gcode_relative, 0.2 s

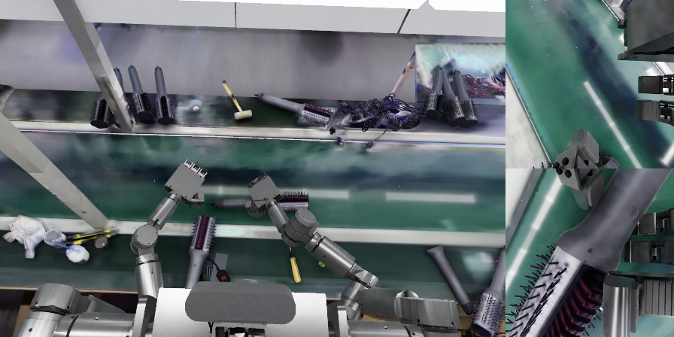R 500 -61 26, -8 -17 -98, -100 7 7, 38, tips -59 -66 137, -70 -117 137, -41 -124 129, -6 -90 63. L 500 206 132, -2 15 -99, 100 2 -2, 61, tips -57 77 133, -68 144 127, -47 172 130, -11 105 33. Camera -14 -9 1227, 48 -1 -87, 3 -100 2

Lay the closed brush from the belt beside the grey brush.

T1 G91 G1 X-0.3 Y-0.4 Z10.9 A0.0 B0.2 C-0.1 S22.5
T2 G91 G1 X0.0 Y0.0 Z0.0 A0.0 B0.0 C0.0 S62.3
